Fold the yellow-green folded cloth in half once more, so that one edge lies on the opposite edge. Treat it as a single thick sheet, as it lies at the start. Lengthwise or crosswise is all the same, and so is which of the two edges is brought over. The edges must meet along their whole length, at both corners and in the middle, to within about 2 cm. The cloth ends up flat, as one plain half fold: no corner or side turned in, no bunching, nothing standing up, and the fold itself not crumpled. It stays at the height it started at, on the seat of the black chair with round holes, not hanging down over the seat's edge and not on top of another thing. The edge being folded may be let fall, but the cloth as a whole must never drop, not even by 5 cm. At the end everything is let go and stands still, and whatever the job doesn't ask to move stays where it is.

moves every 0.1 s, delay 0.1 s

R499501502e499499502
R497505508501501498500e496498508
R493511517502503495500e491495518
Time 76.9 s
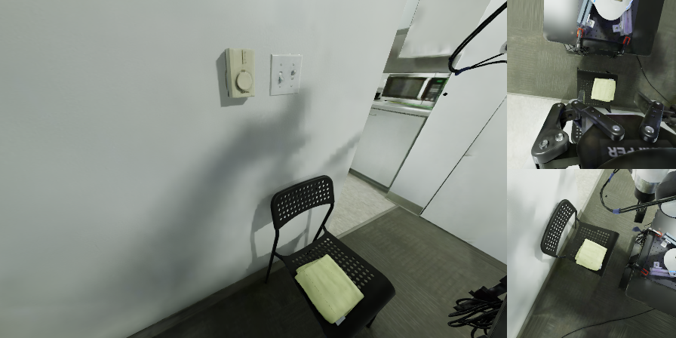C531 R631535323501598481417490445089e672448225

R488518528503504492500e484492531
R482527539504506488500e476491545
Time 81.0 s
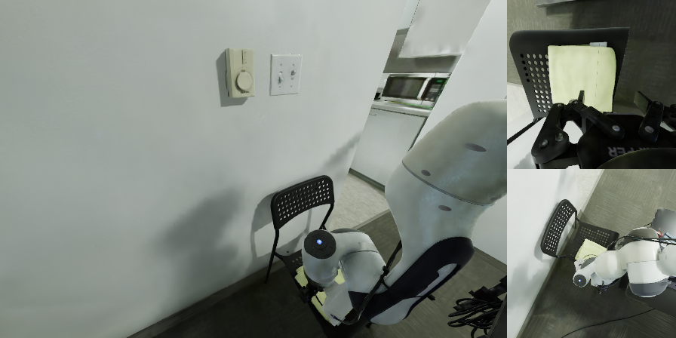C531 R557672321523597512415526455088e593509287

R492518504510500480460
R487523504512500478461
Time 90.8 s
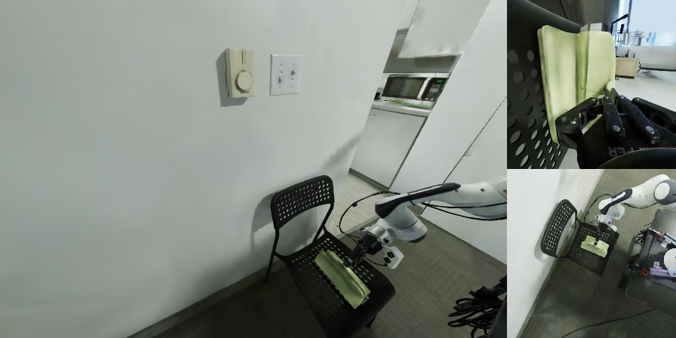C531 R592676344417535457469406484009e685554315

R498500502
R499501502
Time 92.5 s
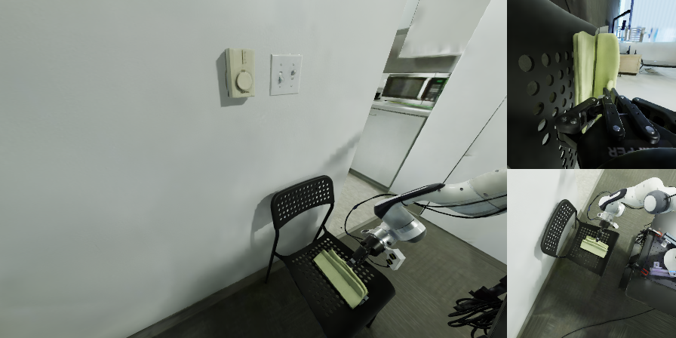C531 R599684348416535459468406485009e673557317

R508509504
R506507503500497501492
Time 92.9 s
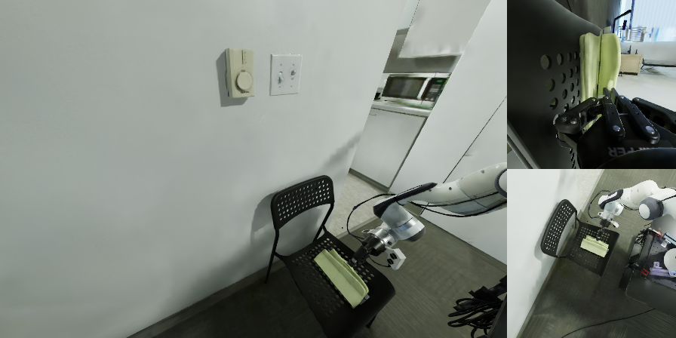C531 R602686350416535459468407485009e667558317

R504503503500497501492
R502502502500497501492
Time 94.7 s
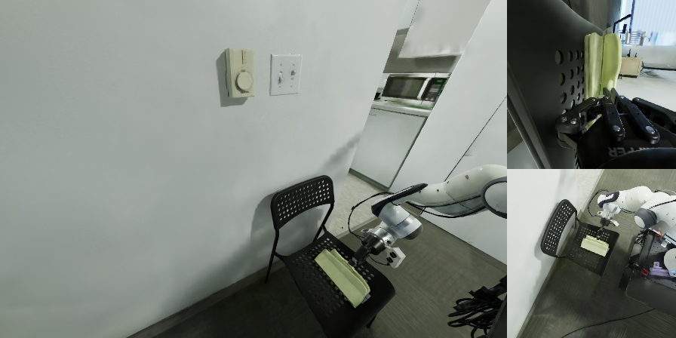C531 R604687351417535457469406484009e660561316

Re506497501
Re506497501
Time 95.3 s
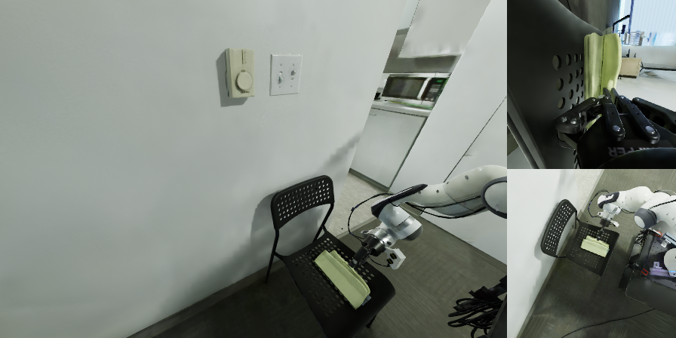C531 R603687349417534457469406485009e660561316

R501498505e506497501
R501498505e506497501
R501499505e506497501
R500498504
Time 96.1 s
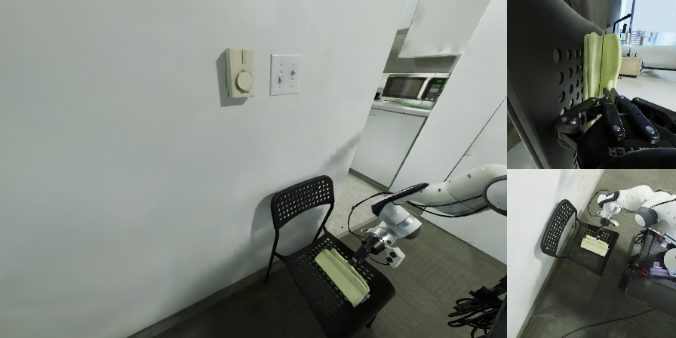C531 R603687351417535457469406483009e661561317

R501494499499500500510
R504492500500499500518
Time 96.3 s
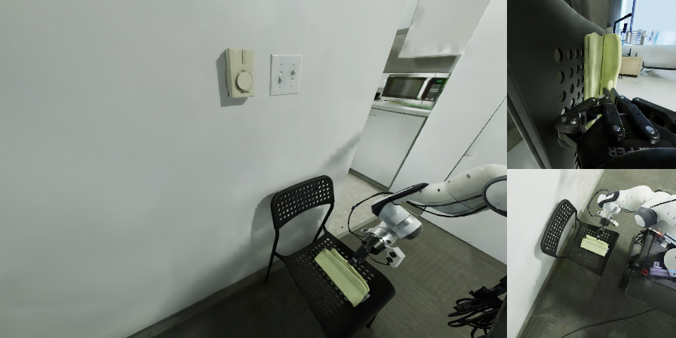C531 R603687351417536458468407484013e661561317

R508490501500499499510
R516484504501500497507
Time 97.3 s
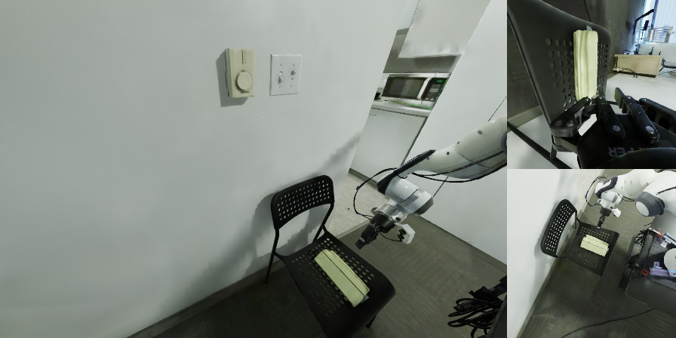C531 R612666361426555462450417476027e657527324

R505495480
R505502485
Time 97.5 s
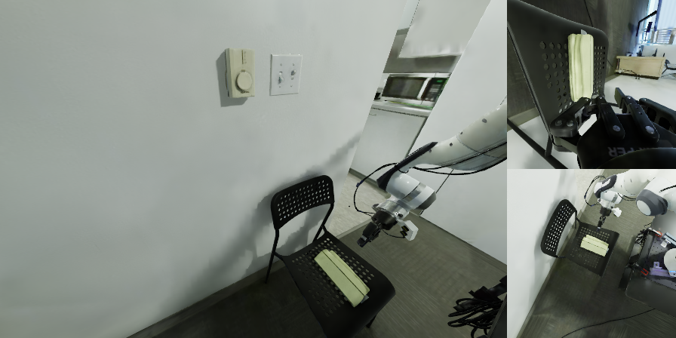C531 R612662359428557462448418475027e655521324

R504503490
R502500496
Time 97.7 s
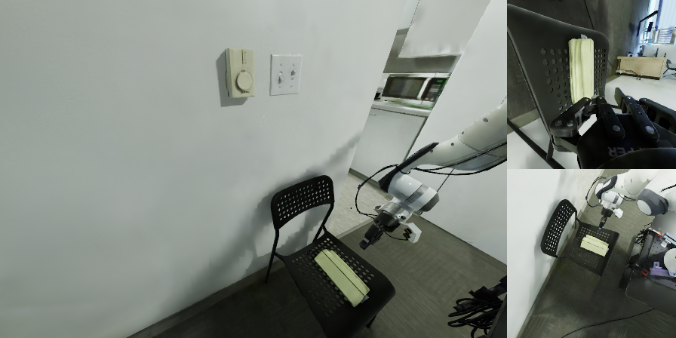C531 R613663357428558462448419475027e655519324

R500498500
R499496503
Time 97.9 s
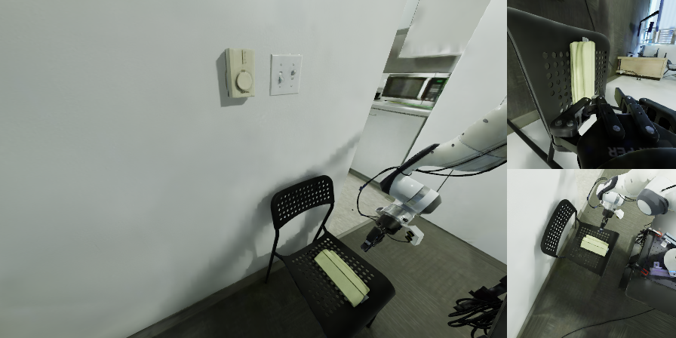C531 R614664355428558463448419474027e655519324

R498497504
R498499502
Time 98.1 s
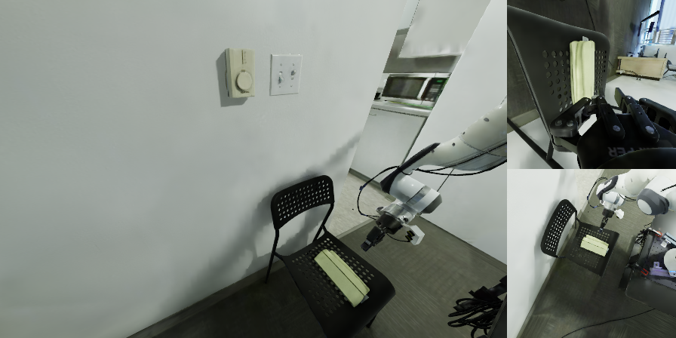C531 R614663356428558463448419474027e655518323

R499501501
R499502499
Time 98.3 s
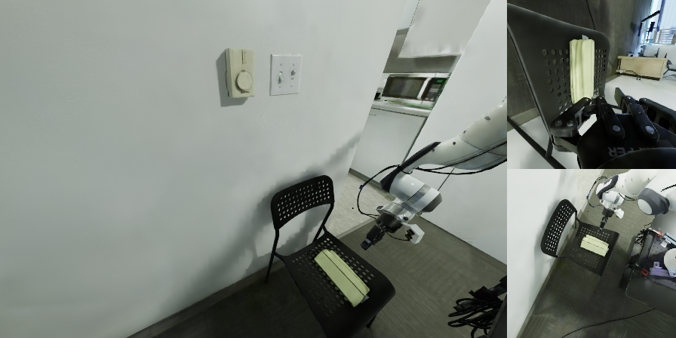C531 R614662356428558463448419473027e655518323

R499502499
R499502499
R499502500
R499502500
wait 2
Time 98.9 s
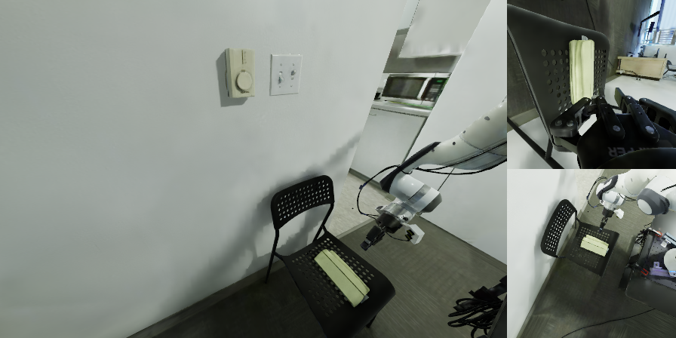C531 R614663356428558463448419473027e655518323

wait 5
R500501502
R500500502
R500500502
R500500502
R500500502
hold
hold
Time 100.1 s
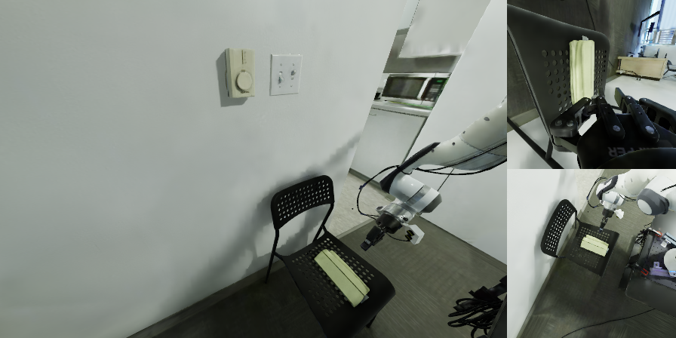C531 R614663356428558463448419473027e655518323

hold
hold
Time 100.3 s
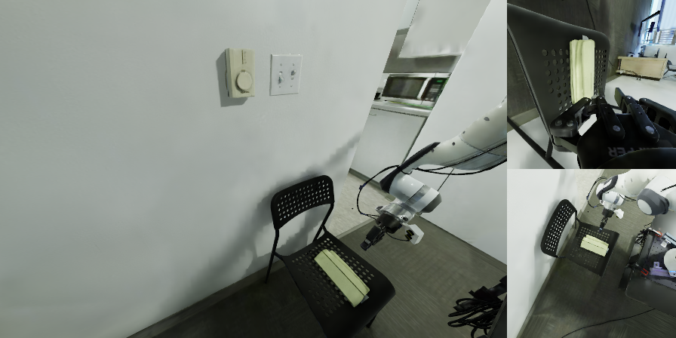C531 R614663356428558463448419473027e655518323

hold
hold
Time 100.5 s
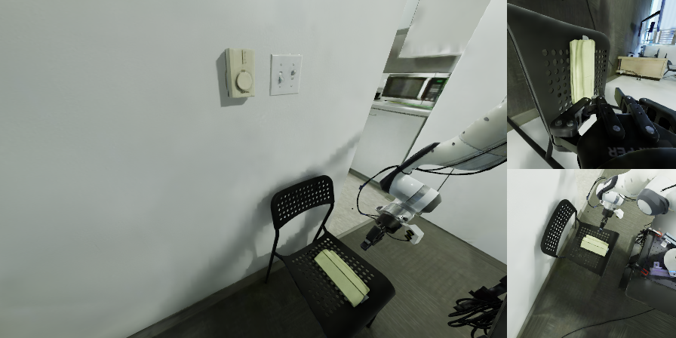C531 R614663356428558463448419473027e655518323

hold
hold
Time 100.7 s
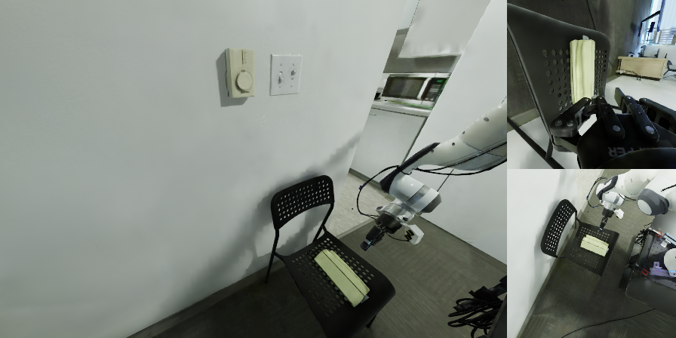C531 R614663356428558463448419473027e655519323

done
